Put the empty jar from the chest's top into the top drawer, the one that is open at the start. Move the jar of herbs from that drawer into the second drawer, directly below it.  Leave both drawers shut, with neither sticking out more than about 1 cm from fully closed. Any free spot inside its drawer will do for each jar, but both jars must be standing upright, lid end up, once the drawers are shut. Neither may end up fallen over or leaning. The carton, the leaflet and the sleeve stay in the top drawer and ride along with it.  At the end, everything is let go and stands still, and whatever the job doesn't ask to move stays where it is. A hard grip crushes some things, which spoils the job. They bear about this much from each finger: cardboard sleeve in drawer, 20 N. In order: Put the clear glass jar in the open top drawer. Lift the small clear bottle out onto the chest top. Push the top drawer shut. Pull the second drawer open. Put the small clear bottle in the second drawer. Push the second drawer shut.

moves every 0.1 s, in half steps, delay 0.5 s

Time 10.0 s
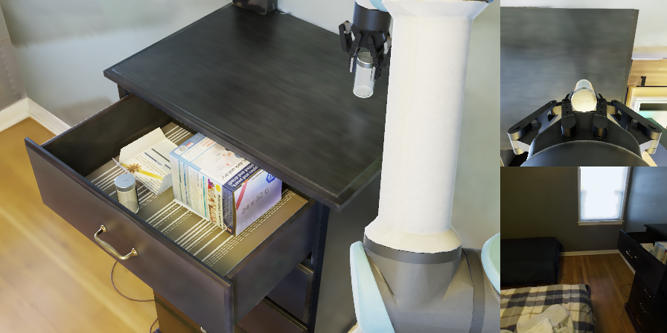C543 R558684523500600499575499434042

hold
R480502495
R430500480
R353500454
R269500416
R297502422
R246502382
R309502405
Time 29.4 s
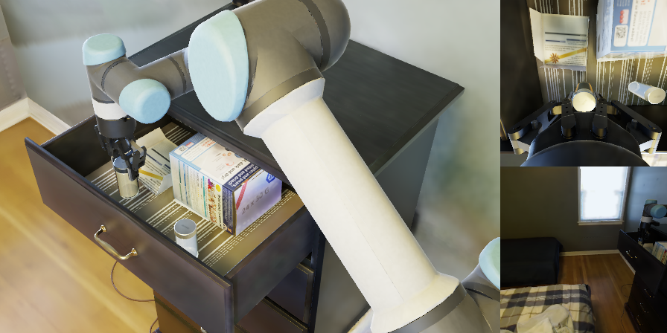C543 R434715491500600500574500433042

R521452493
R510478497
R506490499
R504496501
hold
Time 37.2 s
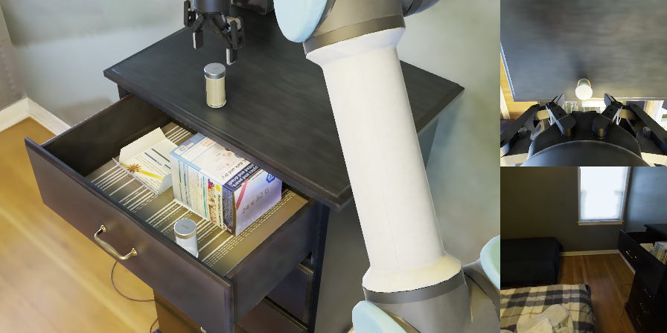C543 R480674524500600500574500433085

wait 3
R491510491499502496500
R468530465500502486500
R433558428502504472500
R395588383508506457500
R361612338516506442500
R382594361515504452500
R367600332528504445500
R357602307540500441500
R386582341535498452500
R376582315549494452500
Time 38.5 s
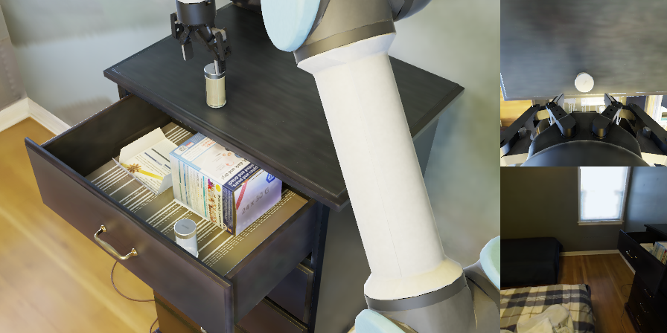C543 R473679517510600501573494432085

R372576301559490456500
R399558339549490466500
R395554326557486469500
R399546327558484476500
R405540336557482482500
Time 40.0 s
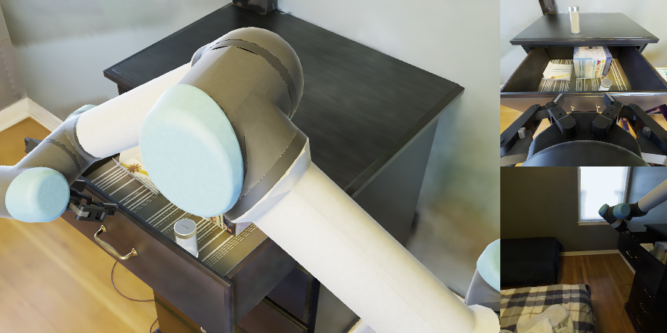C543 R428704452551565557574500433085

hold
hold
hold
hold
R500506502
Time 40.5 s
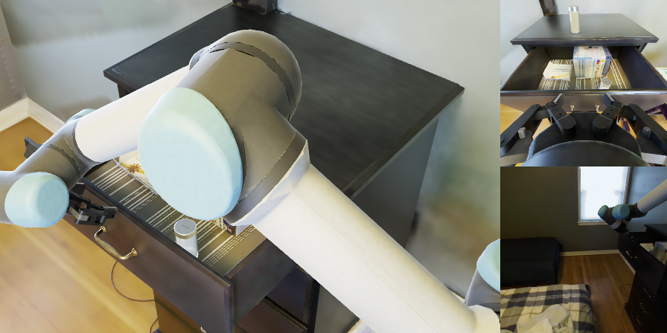C543 R428705451551564557574500433085

R500514502
R500526502
R502536502
R502542502
R503546505
R503548505
R503550505
R507546507
R509542509
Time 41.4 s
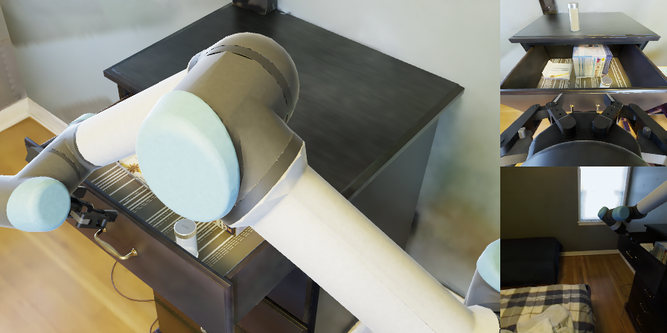C543 R428708451551564557574501433085

R514532516
R519524523
R526516530
R530510534
R533506537
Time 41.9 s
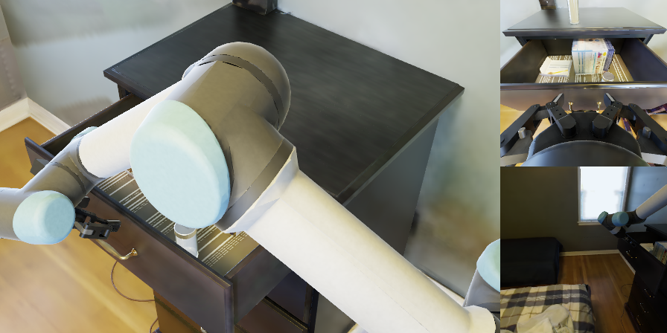C543 R428715452551564557574501433085

R533502539
R535498541
R535494541
R535492541
R535492541
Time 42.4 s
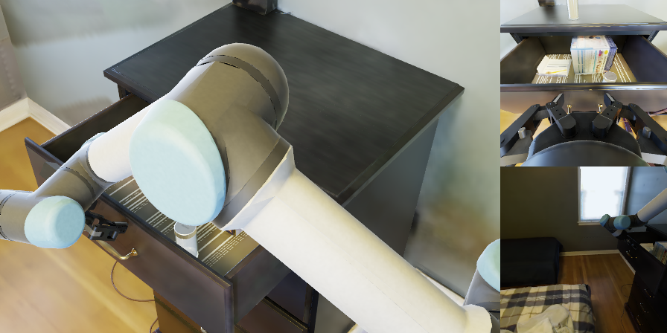C543 R432719455551564557574500433085

R535492541
R534492543
R534492543
R534490543
R534490543
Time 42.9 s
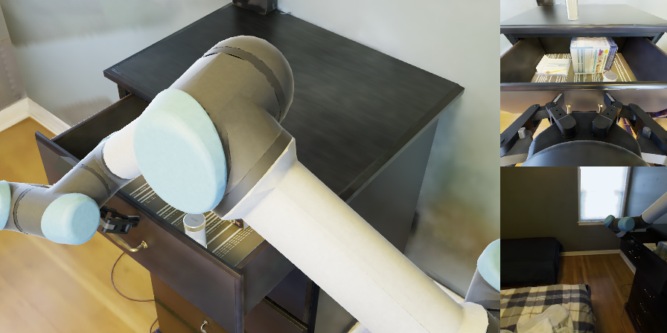C543 R436719460551564557574500433085

R534490543
R534490543
R534490543
R534490543
R534490543
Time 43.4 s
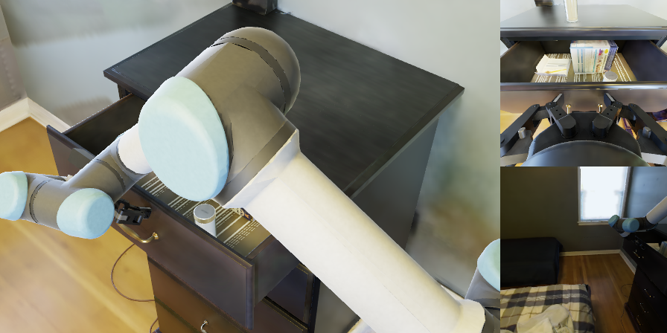C543 R441719465551564557574500433085

R534490543
R534490543
R534490543
R536490543
R536490543
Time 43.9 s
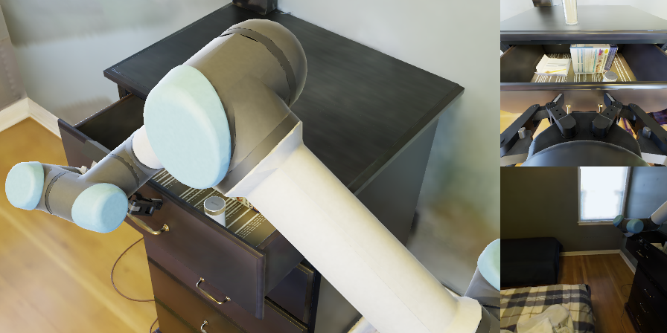C543 R446719471551564557574500433085

R534490543
R534490543
R534490543
R534490543
R534490543
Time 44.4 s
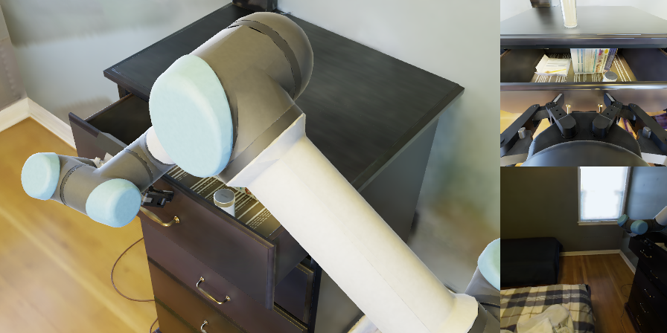C543 R451719476551564557574500433085

R534490543
R534490543
R536490543
R535490541
R535490541
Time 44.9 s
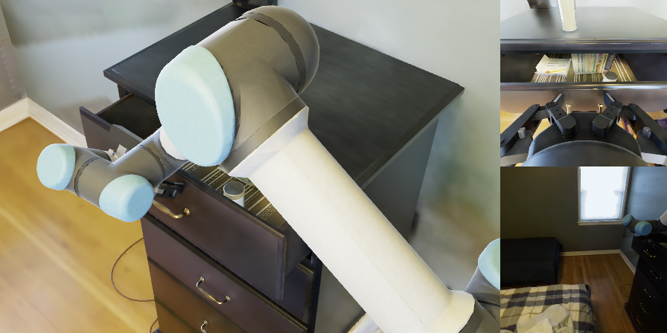C543 R456720482551564557574500433085

R534490543
R536490543
R536490543
R536490543
R536490543
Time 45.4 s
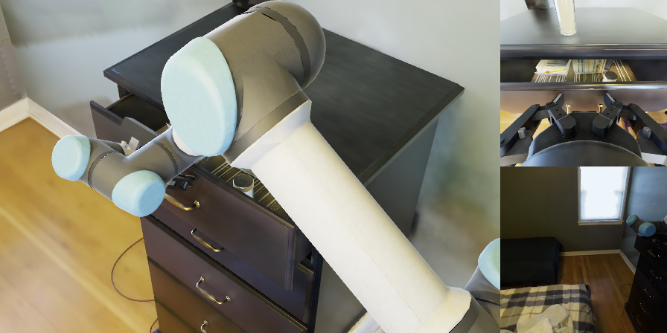C543 R461720487551564557574500433085

R536490543
R534492543
R533492541
R531494539
R528494532
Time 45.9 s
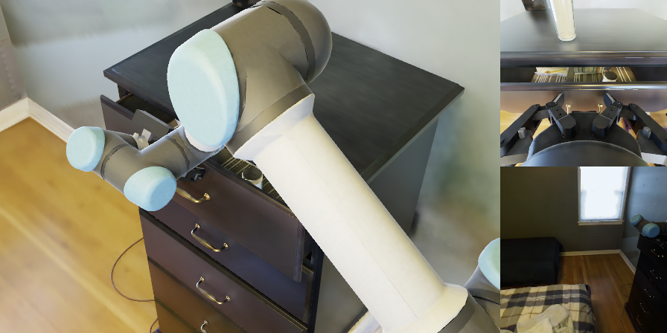C543 R466719493551564557574500433085

R523496527
R519496523
R516496518
R512498514
R509498511
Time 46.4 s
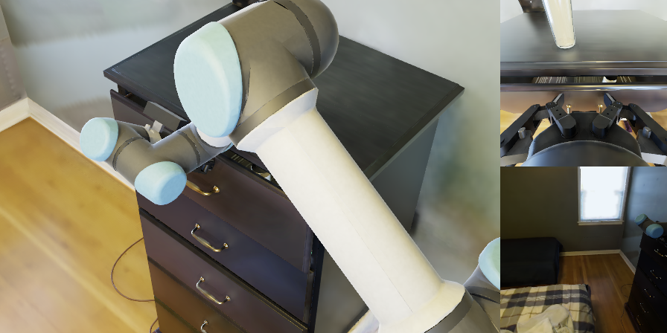C543 R471719499551564557574500433085

R507498507
R505498507
R500494502
R497490495
R489482488
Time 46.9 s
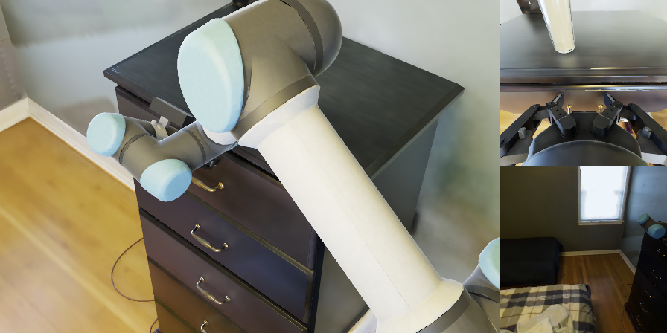C543 R473718501551564557574500433085

R482476481
R477468477500500500460
R473464474500500500460
R472462472500500500460
R470460472
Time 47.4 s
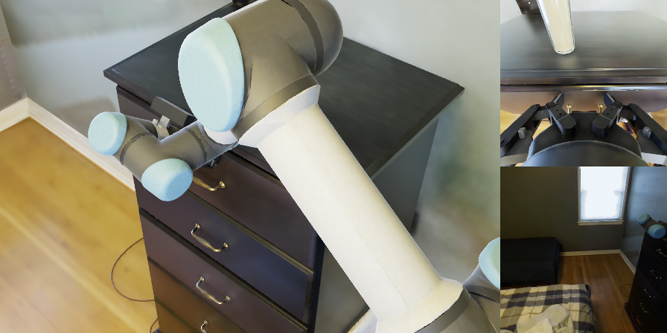C543 R473718501551564557574500433085

R470458470500500500462
R468458471500498500476
R468456471502498500491
R469458474502498500495
R471460476502500500489
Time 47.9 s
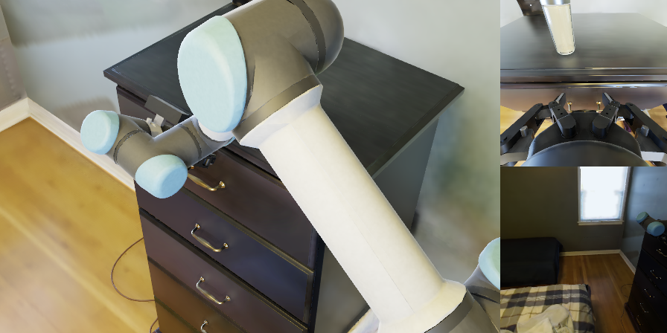C543 R471715498552564556574500433071

R473464476502500500492
R478470483502500502492
R484476488502500502492
R487480494
R490484497
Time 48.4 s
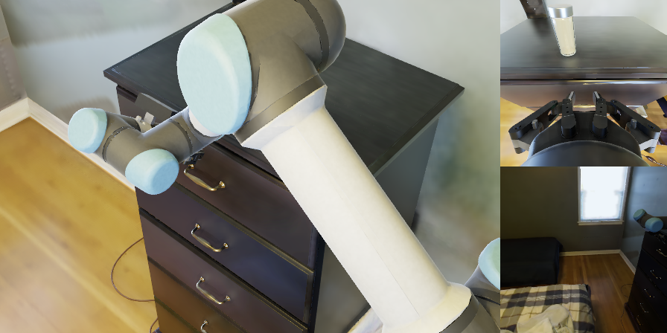C543 R467710493552564556574499433039

R492488497
R492488499
R492490499
R494492499
R496496499
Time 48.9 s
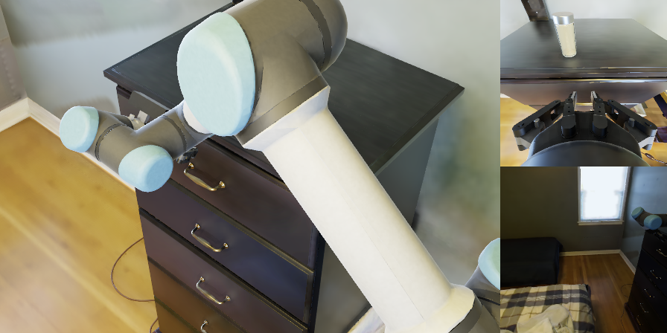C543 R465708492552564557574500433032

hold
hold
hold
hold
hold
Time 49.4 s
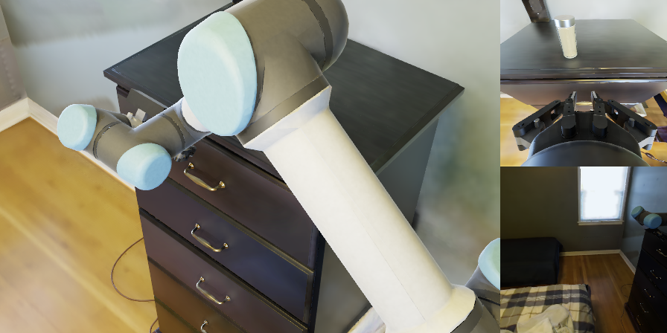C543 R464706491551564557574500433032

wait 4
R502506500498498498500
R500514500495496495500
R498528502491490491500
R496546501486484484500
R492566501481476477500
R490584501476470472500
R488602498470462468500
R488618496465456463500
R489632494461452458500
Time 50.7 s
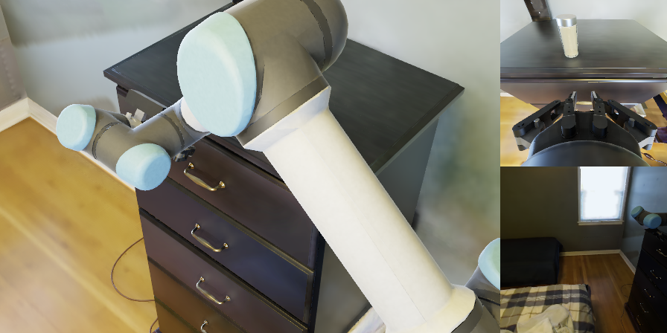C543 R464708491551564557576497435032

R491642491458448454500
R492652487456446452500
R496660483454442449500
R499664478455440447500
R504666474453440447500
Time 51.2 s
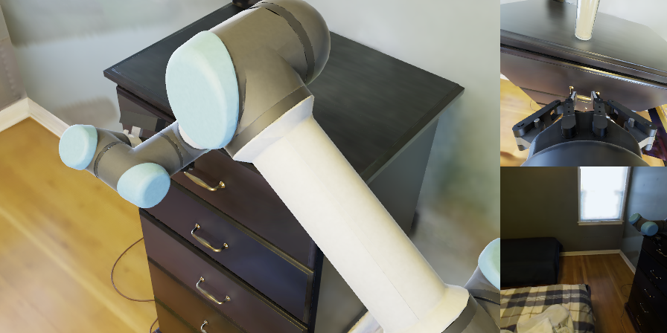C543 R462720492551564557583479449032

R508666471453440447500
R513664467455442447500
R517658466454444449500
R519650464458446452500
R521640465460450454500
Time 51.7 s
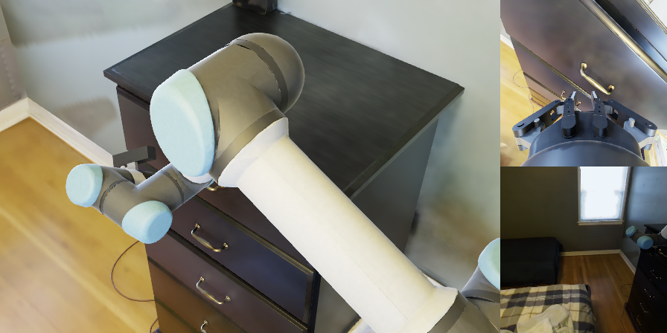C543 R461742490551565557584450481032

R521628467463454459500
R520614468467458463500
R520598470472464468500
R518578474477472475500
R513558480484480482500
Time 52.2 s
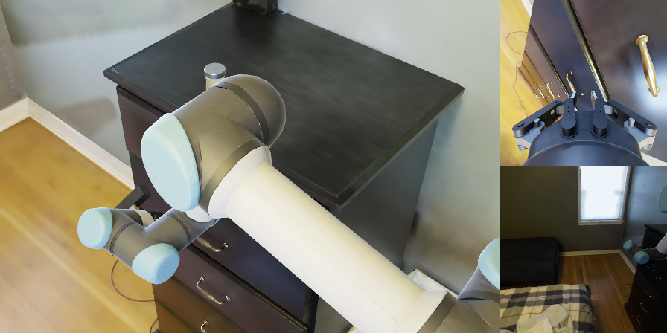C543 R463765486551564557568429519032

R508538485489488488500
R505524491495492493500
R503514494497496495500
R503508496
R501506496
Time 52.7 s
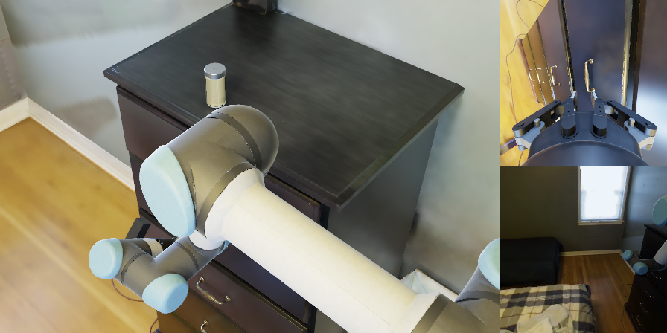C543 R466782481551564557547424544032

R501504496
R501504496
R500504498
hold
hold
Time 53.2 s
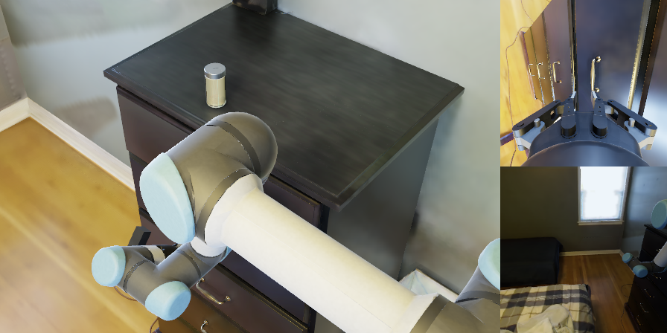C543 R467784481551564557543423547032

hold
hold
hold
R501500508
R502500514
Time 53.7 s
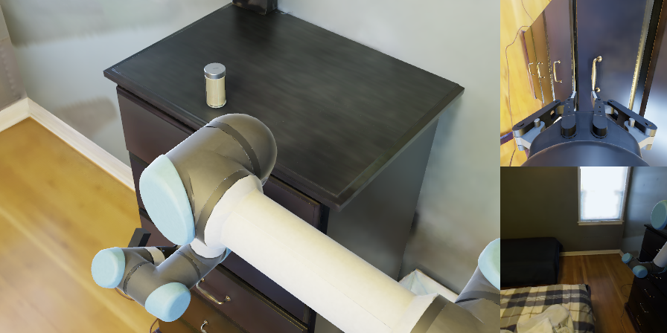C543 R467785480552564557543423548032

R502502527
R505502537
R506504545
R505504549
R507504551
R507504551
R507504551
R505504551
R508508547
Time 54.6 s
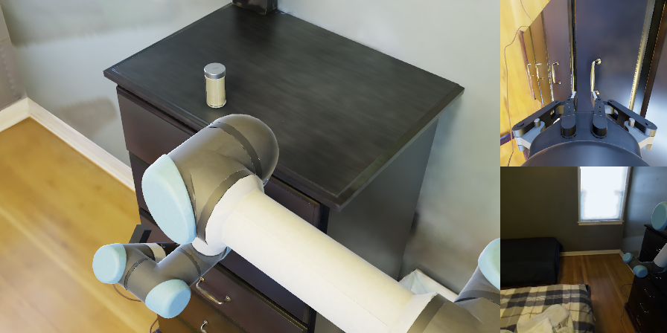C543 R467786484552564557542423548032

R508510544
R511518536
R512522530
R513526524
R512526518
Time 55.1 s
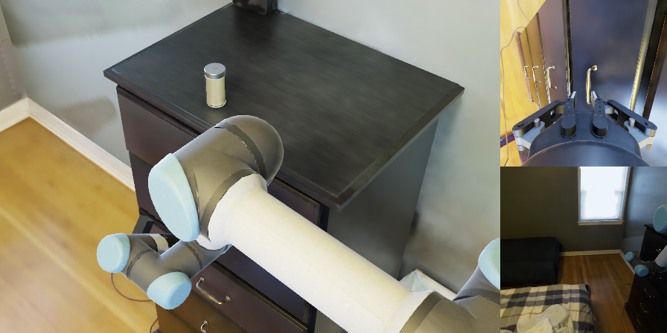C543 R468786491552564557542423548032

R508524513
R505522509
R500516502
R497510495
R488506486
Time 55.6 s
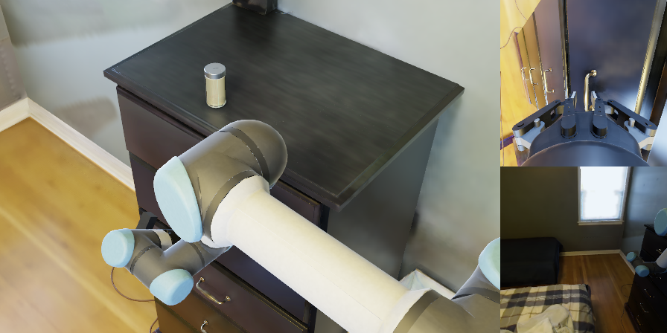C543 R469789496552564557542423548032

R481504477
R474504468
R469504463
R465504461
R465504459
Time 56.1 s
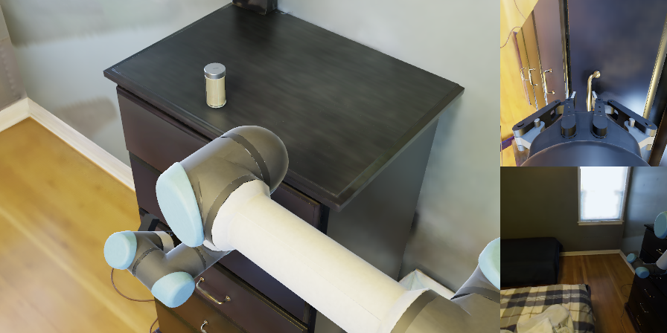C543 R469791497552564557542423548032

R463504459
R465504459
R465502459
R465502459
R465502459
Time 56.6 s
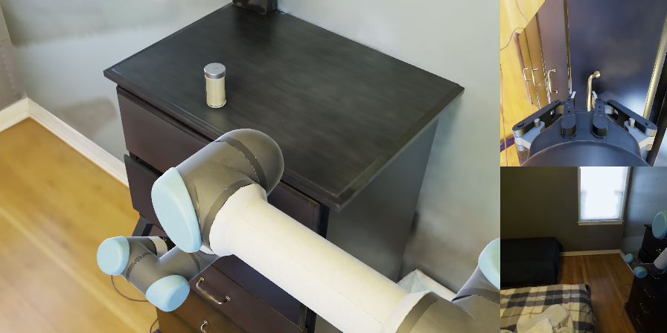C543 R466791493552563557542423547032

R463502459
R463502459
R463500459
R463500459
R463500461
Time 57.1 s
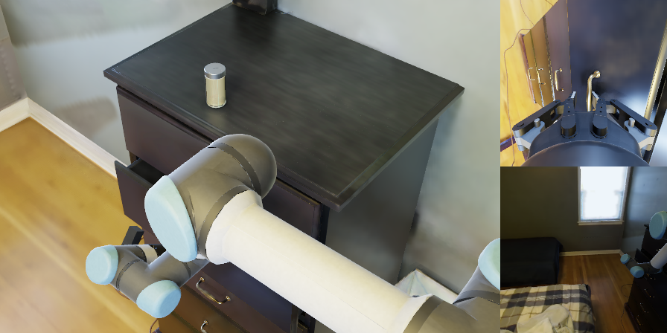C543 R461792488552564557542423547032

R463500461
R463500461
R463500461
R463498459
R463498459
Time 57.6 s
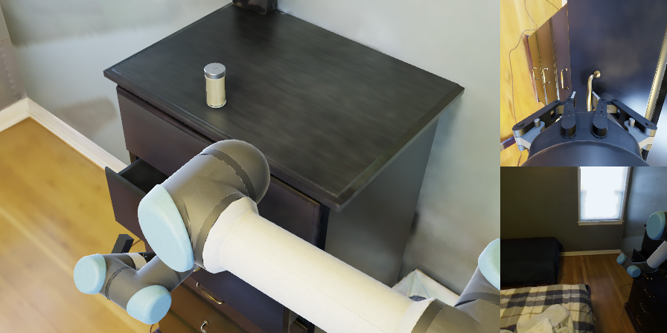C543 R456792482552564557542423547032

R463498459
R463498461
R463498461
R463498461
R463498461
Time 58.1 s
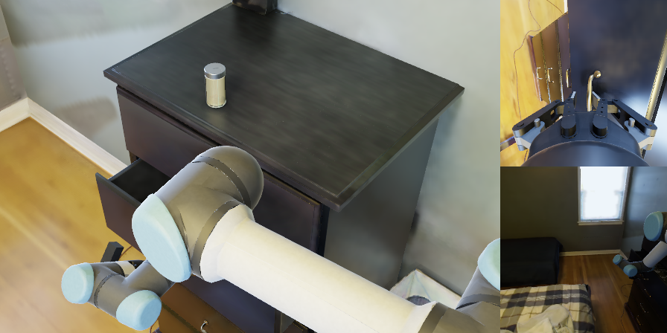C543 R451792476552564557542423547032

R461498460
R461500460
R461500458
R463500459
R463502459
